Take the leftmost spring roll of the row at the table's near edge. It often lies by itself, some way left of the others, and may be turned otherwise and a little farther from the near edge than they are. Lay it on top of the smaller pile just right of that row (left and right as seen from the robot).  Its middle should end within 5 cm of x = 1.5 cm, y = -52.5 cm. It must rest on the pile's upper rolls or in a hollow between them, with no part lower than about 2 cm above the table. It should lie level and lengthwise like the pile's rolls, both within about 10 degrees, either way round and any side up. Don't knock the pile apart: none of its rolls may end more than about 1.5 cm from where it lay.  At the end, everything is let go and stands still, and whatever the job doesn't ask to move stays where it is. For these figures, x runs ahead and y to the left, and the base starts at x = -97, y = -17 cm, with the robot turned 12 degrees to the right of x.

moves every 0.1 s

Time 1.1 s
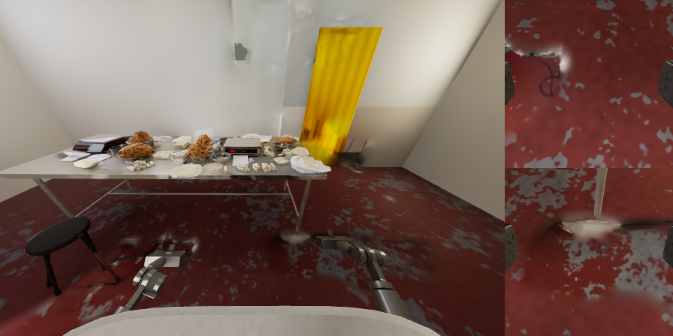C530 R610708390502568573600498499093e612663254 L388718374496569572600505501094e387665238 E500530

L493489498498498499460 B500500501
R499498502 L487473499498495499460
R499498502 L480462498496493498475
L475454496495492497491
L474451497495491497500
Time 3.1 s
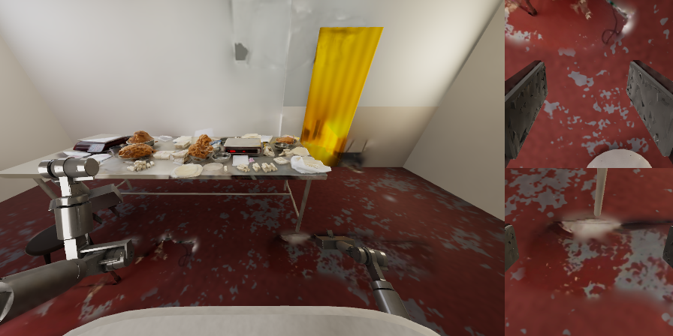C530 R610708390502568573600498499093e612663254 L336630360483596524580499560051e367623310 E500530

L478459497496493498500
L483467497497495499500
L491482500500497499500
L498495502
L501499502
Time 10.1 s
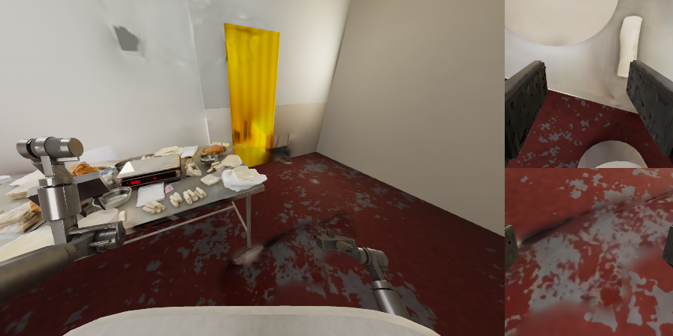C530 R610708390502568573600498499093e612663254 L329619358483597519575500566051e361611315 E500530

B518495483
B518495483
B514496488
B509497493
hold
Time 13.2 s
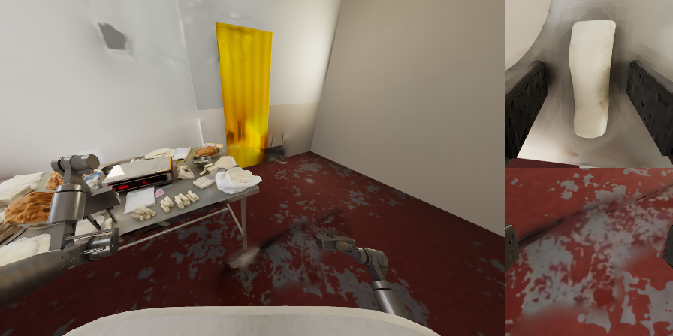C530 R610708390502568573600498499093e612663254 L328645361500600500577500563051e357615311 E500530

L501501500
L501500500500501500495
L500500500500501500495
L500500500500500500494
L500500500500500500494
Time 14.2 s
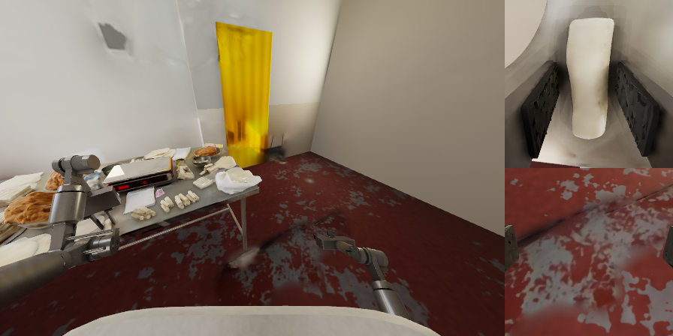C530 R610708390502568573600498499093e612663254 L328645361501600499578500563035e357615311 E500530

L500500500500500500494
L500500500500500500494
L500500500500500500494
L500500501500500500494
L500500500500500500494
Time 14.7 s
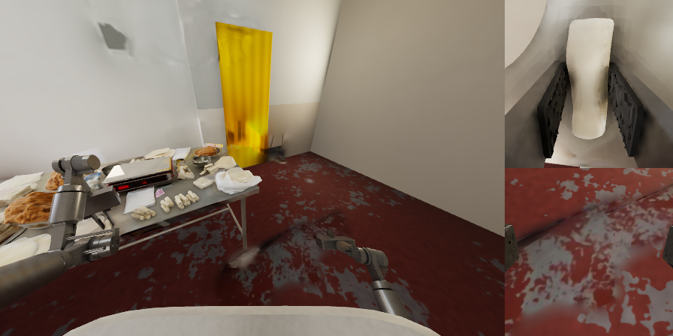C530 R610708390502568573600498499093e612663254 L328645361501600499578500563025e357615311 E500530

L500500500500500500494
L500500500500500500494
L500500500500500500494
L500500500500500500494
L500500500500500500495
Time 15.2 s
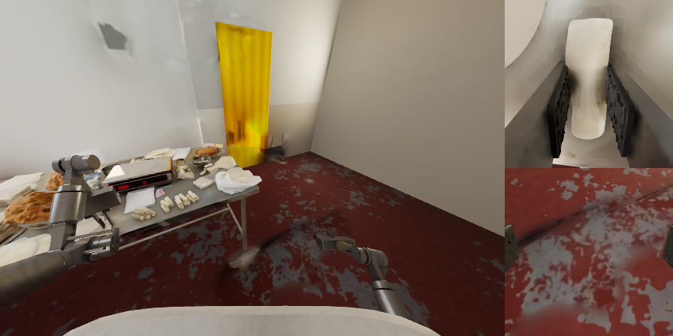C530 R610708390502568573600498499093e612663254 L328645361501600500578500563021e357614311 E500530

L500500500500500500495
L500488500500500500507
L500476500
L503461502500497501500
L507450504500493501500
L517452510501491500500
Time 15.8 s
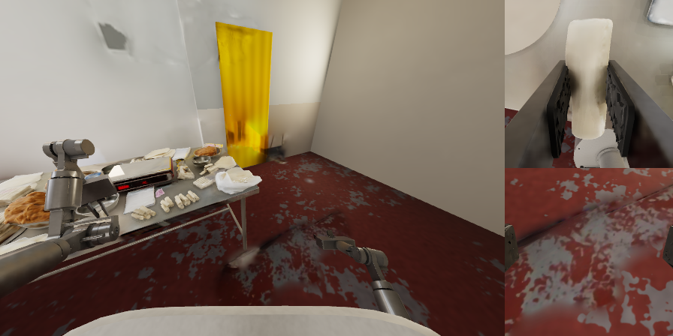C530 R610708390502568573600498499093e612663253 L331628362500600499573501569021e358605317 E500530

L525458516501491500500
L517478510500496500500
L505494503
hold
hold
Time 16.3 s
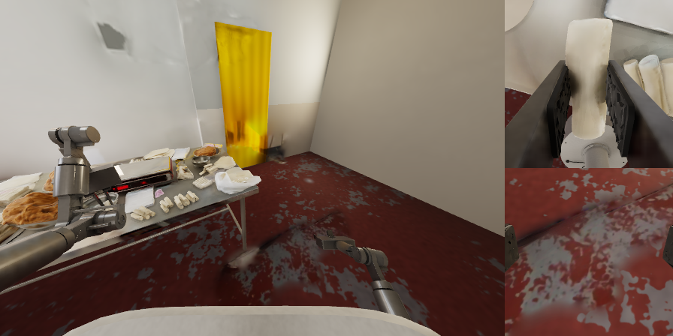C530 R610708390502568573600498499093e612663254 L337620366500600500569500572021e364597323 E500530

hold
L511503509e508500504
L542510534500499498500e530496513
L579517558499499498500e555490522
L607517566499499499500e571484523
L618513559501500500500e575480519
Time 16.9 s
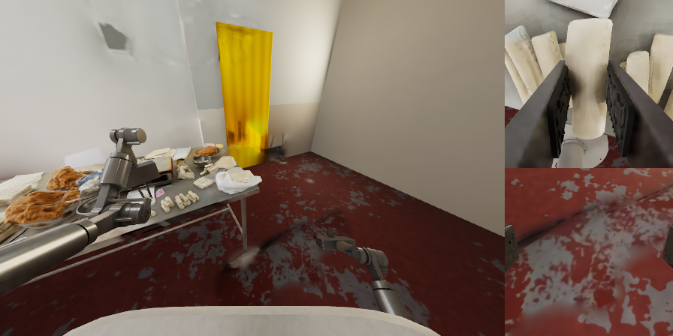C530 R610708390502568573600498499093e612663254 L372627389502600498566500575021e384593330 E500530

L605507543e566481511
L569502524501501501500e542485505
L528499508e517495501
L505500501
hold
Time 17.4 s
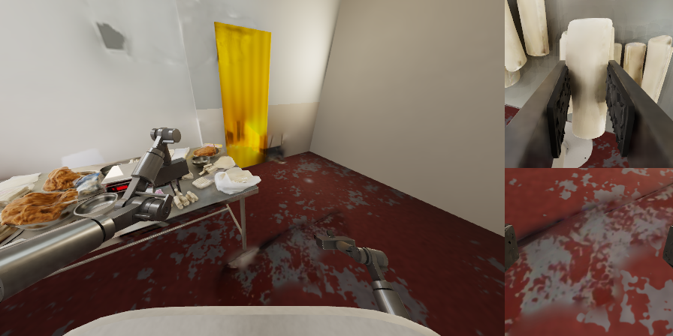C530 R610708390502568573600498499093e612663254 L397628399500600500567500574021e402588333 E500530

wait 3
L502506500e502504499
L506517500500498500500e505511497
L507519500500497500500e505513497
L504510499e503506498
hold
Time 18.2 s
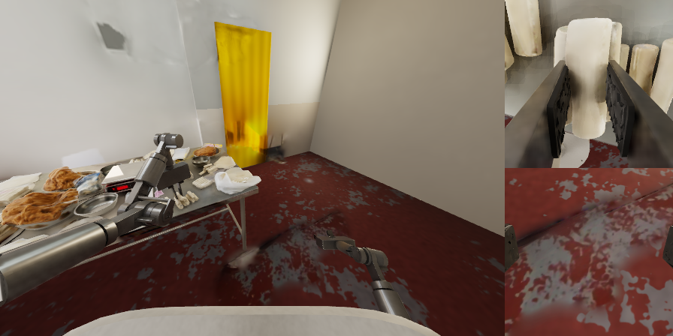C530 R610708390502568573600498499093e612663254 L398634398500600499565501576021e403592332 E500530

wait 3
L501500501500501500500e500498501
L502500502500504500500e500497501
L502499502500504500500e500497501
L502499501e500498501
hold
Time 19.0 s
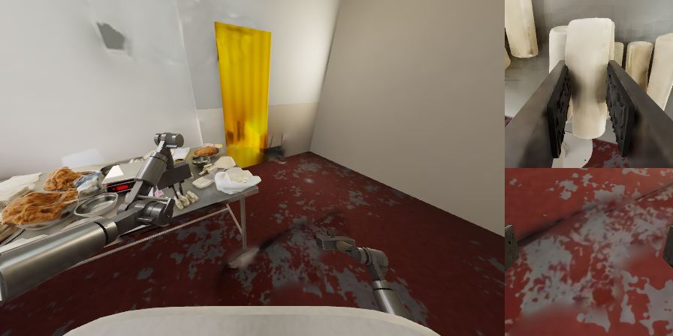C530 R610708390502568573600498499093e612663254 L399634399500600499567500574021e403591332 E500530

hold
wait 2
L500501501
L501502502
L501502501500500500514
L500501500500500500510
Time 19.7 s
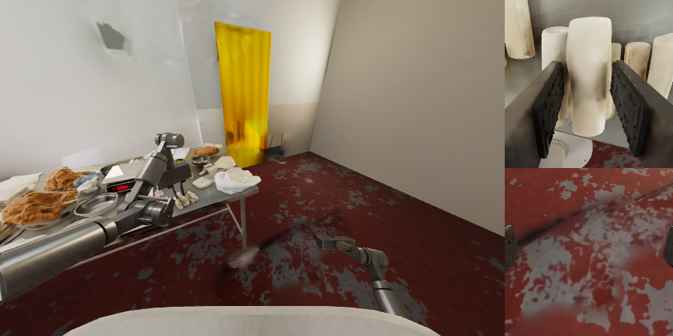C530 R610708390502568573600498499093e612663254 L399634399500600499568500574031e403591332 E500530

hold
hold
hold
hold
L500490500
L500480500
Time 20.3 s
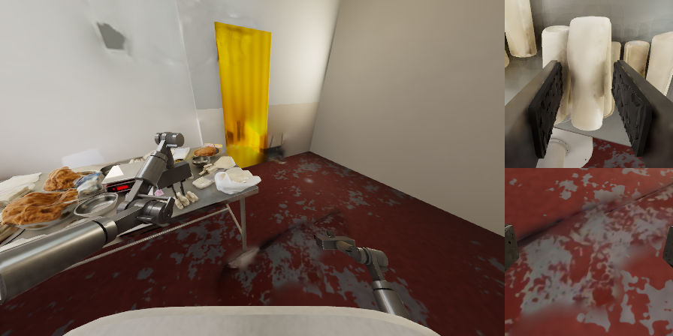C530 R610708390502568573600498499093e612663254 L399632399500600499568500574031e403589333 E500530

L500466500500500500525
L500454501500500500525e491466507
L500471501500500500508e491479504
L500491501
hold
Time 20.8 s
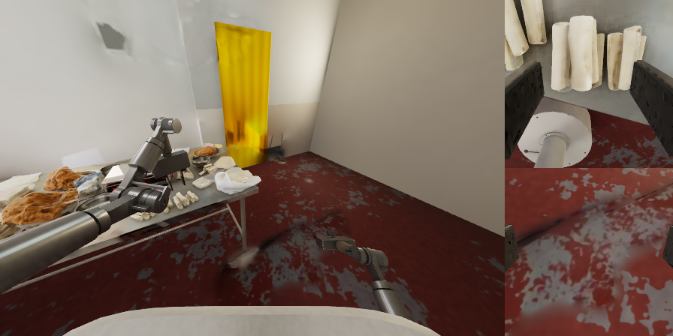C530 R610708390502568573600498499093e612663254 L400618400500600500568500573056e402579335 E500530

hold
hold
hold
hold
hold
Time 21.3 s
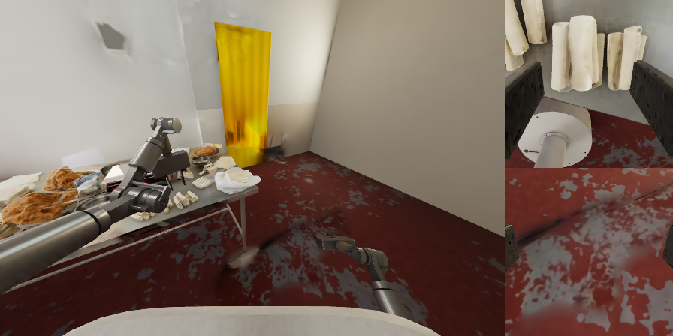C530 R610708390502568573600498499093e612663254 L400618400500600500568500573056e402579335 E500530

hold
hold
hold
hold
hold
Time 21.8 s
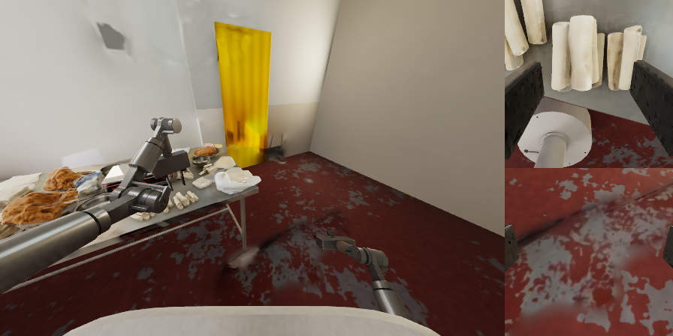C530 R610708390502568573600498499093e612663254 L400618400500600500568500573056e402579335 E500530

hold
hold
hold
hold
hold
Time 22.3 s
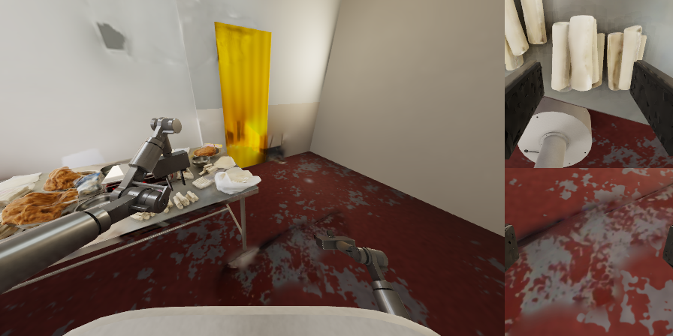C530 R610708390502568573600498499093e612663254 L400618400500600500568500573056e402579335 E500530

done
